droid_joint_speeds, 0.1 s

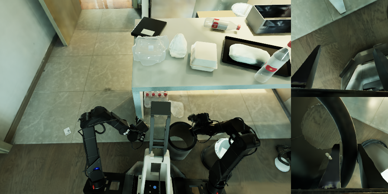R joints 19 77 -32 -8 -6 -15, 284 -250 462, 34 18 -92, 48 -88 0, 18. L joints -65 91 -43 5 45 -25, 230 117 496, 41 -11 -90, -38 -92 -6, 65. Camera -112 43 1477, 54 4 -84, 5 -100 -1

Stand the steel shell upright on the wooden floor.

[0.40, 0.36, 0.24, -0.53, -0.55, 0.58, 1.00, 0.01, 0.31, -0.40, 0.18, -0.06, -0.02, 0.37]
